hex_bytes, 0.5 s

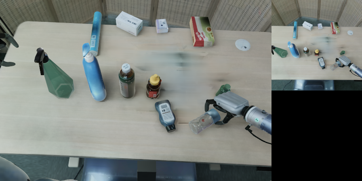R 297 776 291, -61 71 -35, -50 0 87, 49, tips -43 87 118, -60 129 133, -60 81 85, -71 68 75, -75 71 47. L -420 590 446, 69 71 12, -4 -14 99, 60, tips -10 83 127, 3 135 140, 8 93 80, 28 73 79, 50 83 86. Camera 848, 0 89 46, 100 0 0

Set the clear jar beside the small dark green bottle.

86487D76D7F35166E3FFF80080080080080080080080080080080080080080080080080080080080080059C800800800800800800800800800800800800800800800
